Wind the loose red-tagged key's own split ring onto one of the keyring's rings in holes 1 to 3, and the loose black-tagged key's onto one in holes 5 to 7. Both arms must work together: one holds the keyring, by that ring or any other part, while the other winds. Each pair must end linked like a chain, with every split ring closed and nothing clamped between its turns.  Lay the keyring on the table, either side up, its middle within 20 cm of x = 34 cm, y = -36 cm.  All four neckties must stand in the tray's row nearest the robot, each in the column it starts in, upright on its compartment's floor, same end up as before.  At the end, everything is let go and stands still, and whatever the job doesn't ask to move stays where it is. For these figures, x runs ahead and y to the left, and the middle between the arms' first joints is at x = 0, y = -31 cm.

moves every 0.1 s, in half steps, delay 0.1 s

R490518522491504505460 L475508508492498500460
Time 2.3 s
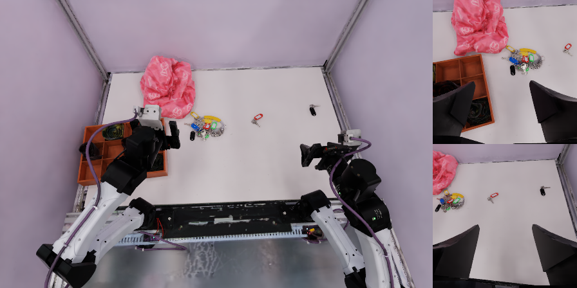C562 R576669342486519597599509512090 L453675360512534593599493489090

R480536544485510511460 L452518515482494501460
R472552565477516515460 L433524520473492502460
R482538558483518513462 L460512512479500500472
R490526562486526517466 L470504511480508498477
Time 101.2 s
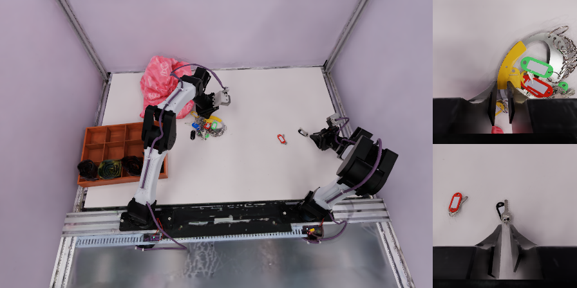C562 R600722383454539580586498550015 L488734411547588506508503400017

R472492465462502486500 L493508498499498502484
R474512458457504490500 L493508498497498503484
R478520455456506493500 L491508499
R478508463460504491500 L491508499
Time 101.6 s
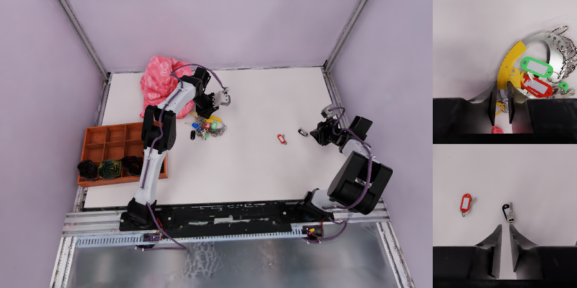C562 R596718379458554573586499551015 L488734411547588506508503400017

R486498475474502491500 L491508499
R491498478479502492500 L493508498
R491502478479502494500 L493506498
R490498480479502494500 L493506498
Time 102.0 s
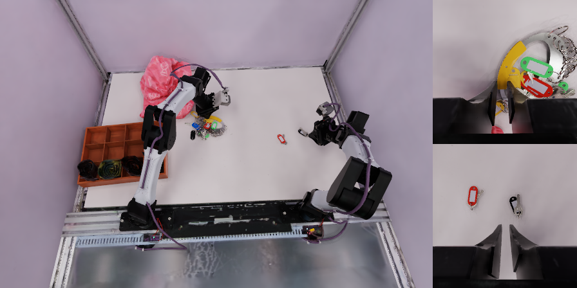C562 R594716377461563567586501550015 L488734411547588506508503400017

R489492485483502493500 L493506498
R489490485483502493500 L493506498
R488492483483502493500 L493506498
R491496486486502494500 L493506498
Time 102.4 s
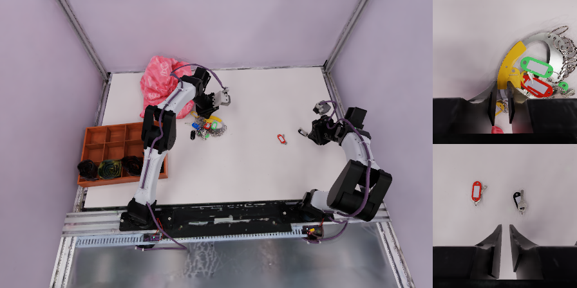C562 R592714375463569562586500551015 L488734411547588506508503400017

R495500489489502497500 L493506498
R498504492492504500500 L493506498
R499502496494504502500 L493506498
L494506500
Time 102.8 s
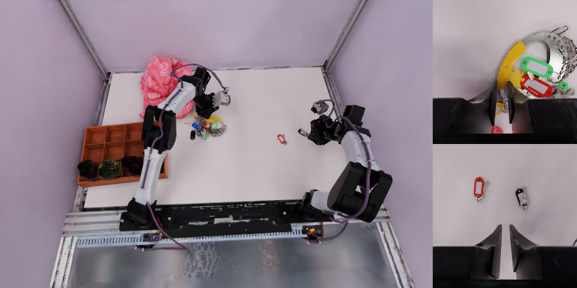C562 R592714374464572560586500551015 L488734411547588506507503400017

L494506500
L496506499
L496504499
L496504499
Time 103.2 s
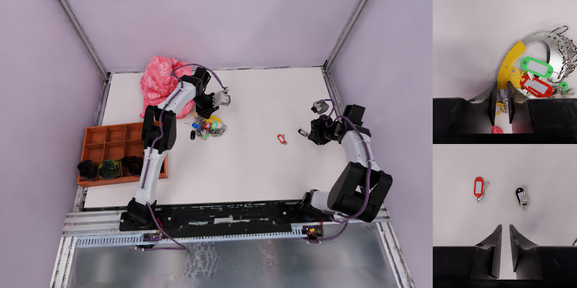C562 R592714374465572560587501550015 L488734411546588506507502400017

L496504499
L496506499
L496504499
L496504501
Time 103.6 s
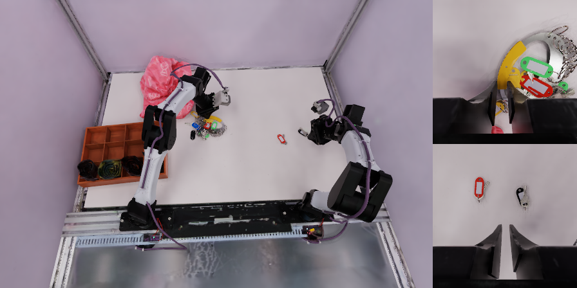C562 R592714374465572560587501550015 L488734411546588506507502400017

L496506499
L496502499
L498500501
L498496499
L500494500
L499490498
L501484496501496502490
L502482485502486501490
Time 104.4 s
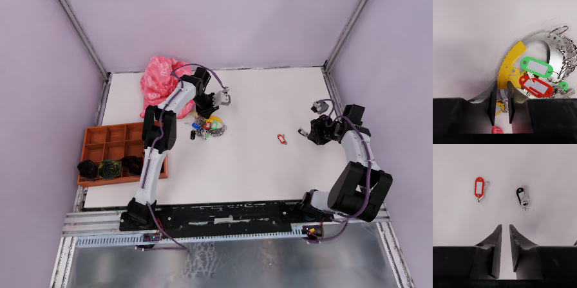C562 R592714374465572560587501550015 L488734411546588505507502400017

L503480476501478502490
L502482460501462502490
L504482451499452502490
L504482444498444501490
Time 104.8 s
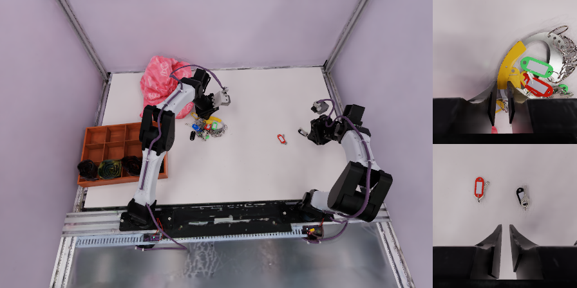C562 R592714374465572560587501550015 L487734409544589512520504402017

L506482444498440499490
L500500500500500500490
L500500500500500500490
L508502520498516501490
